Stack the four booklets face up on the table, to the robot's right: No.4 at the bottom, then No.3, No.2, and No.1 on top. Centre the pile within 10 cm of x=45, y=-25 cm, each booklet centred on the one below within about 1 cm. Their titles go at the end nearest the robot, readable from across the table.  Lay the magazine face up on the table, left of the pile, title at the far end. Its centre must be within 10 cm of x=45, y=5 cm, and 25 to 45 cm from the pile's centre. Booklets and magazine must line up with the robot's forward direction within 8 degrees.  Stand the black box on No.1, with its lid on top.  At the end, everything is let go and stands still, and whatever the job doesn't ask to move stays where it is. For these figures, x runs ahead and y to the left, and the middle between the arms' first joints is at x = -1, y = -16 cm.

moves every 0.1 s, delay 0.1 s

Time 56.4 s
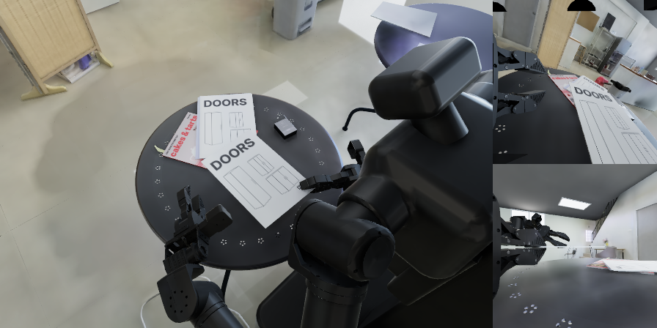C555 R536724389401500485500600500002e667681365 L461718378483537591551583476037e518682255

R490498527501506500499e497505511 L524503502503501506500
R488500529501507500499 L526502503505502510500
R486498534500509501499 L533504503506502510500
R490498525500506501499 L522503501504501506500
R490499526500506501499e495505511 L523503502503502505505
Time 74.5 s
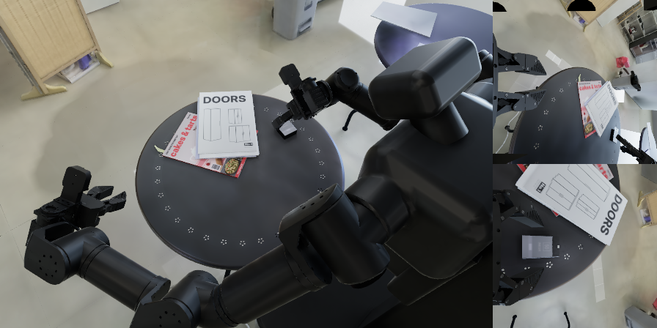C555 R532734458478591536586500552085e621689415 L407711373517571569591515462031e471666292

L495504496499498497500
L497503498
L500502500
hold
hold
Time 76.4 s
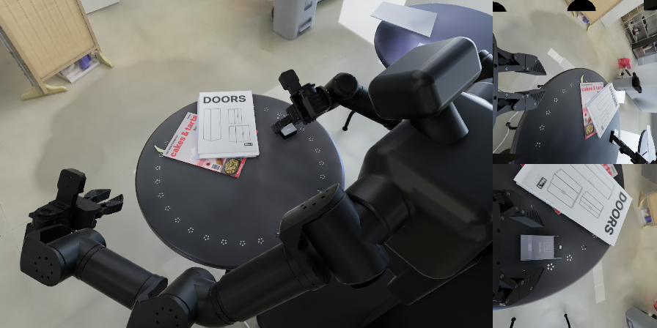C555 R532739458478590536585500552085e624688416 L406712372518571568592512464031e470665293

R502509500
R502508500
R502505500500501499491e502498504
R502503500500501499491e502498504
R501501501500500499482
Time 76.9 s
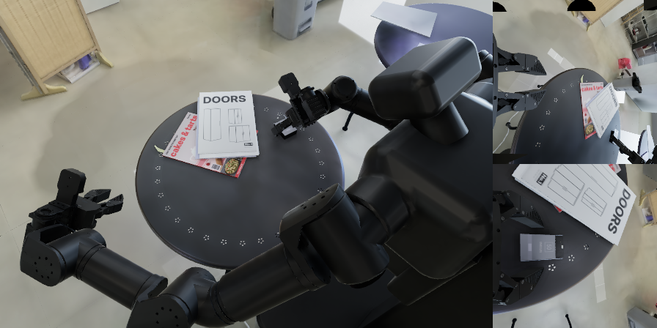C555 R532742458478591536586500551080e624688416 L406712372518571568592512464031e470665293

R501501500500500499482
R501501500500500500482
R500500500500500500482
R501500500500500500482
R501500500500500500482
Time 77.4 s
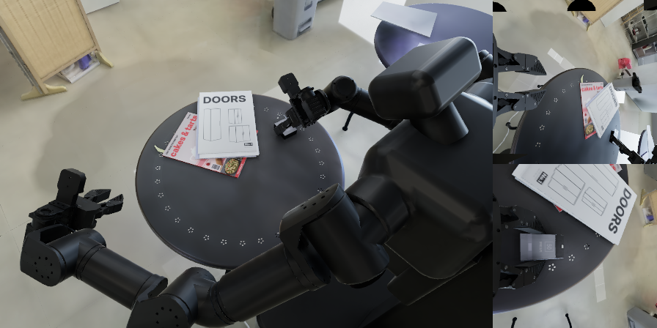C555 R533742458479591536586499552054e624688417 L406712372518571568592512464031e470665293

R500500500500500500482
R500500500500500500491
R500500500500500500491
R500500500500500500491
hold
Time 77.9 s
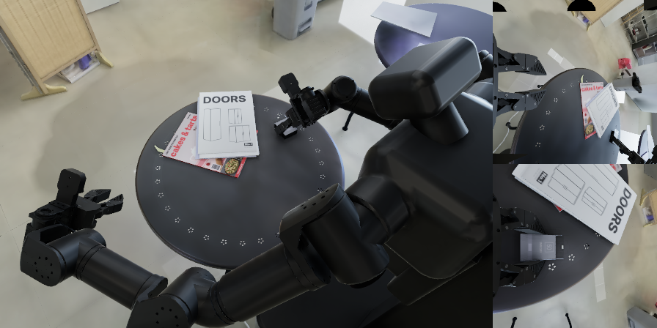C555 R533742458479591536586499552054e623687418 L406712372518571568592512464031e470665293

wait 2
R496484500500497500490
R492468500500494500490
R480473504501488501490
R472489504501483501490
R471498502501481500490
R471497503501481500490
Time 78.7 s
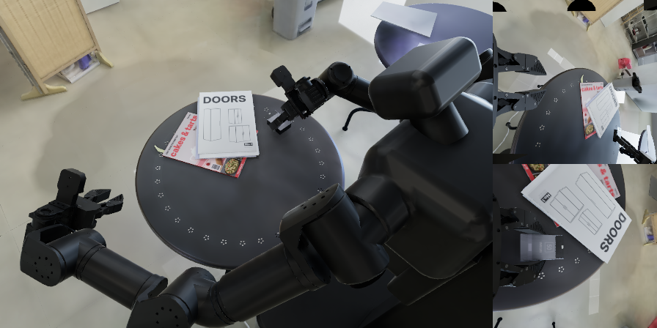C555 R523735457470591529571501571054e618682425 L406712372518571568592512464031e470665293

R471497503501481499490
R471497504501481499490
R470497503501481500490
R470496503502481500490
R470496502502481500490
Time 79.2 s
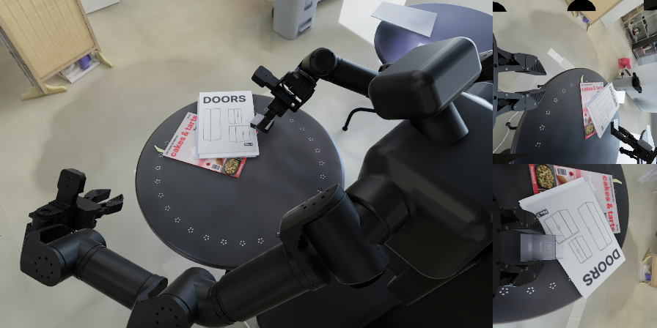C555 R508735457462591517542501591054e607672434 L406712372518571568592512464031e470665293

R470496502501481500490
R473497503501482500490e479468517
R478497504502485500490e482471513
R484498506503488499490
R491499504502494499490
